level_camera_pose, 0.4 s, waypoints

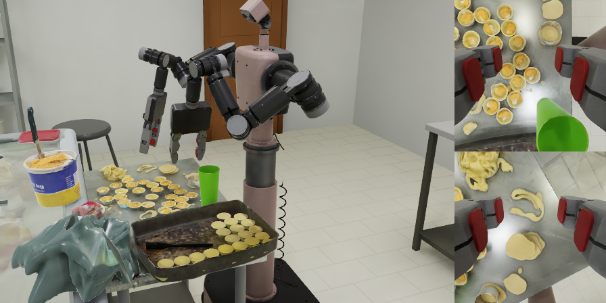R -365 738 2072, -23 97 4, 25 2 97, 88. L -162 672 1768, -14 91 38, 95 1 30, 87. Base. Camera 845, 0 34 94, 100 0 0
R409685768477597504525502597088 L460668692486591538595501530087 B500500500

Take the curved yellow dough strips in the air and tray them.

R409688769458590491489505599088 L454672712489591540597500525086
